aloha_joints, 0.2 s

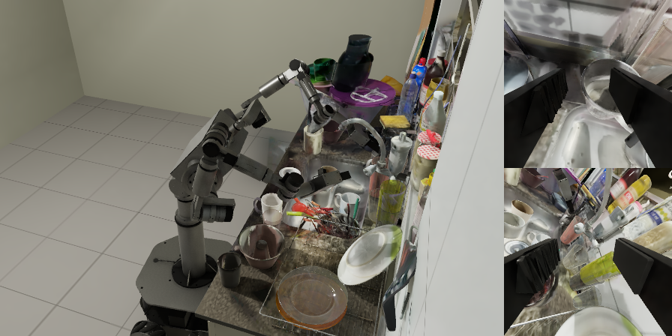R joints 118 84 -113 -99 93 -49 21, 724 -235 263, 59 77 -25, 65 -27 71, 65. L joints 94 -64 -110 -88 -65 40 -110, 890 249 133, 82 4 -57, 11 -99 8, 50. Base. Head -2 42. Camera 681 -1623 1236, -17 81 -56, 98 20 0
[1.642, -1.122, -1.912, -1.544, -1.130, 0.704, -1.925, 0.69, 2.053, 1.470, -1.970, -1.725, 1.632, -0.848, 0.368, 0.90, 0.000, 0.000, 0.000, -0.036, 0.735]

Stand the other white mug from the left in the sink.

[1.667, -1.121, -1.913, -1.523, -1.124, 0.691, -1.926, 0.70, 2.053, 1.470, -1.970, -1.725, 1.632, -0.848, 0.368, 0.89, 0.000, 0.000, 0.000, -0.035, 0.734]
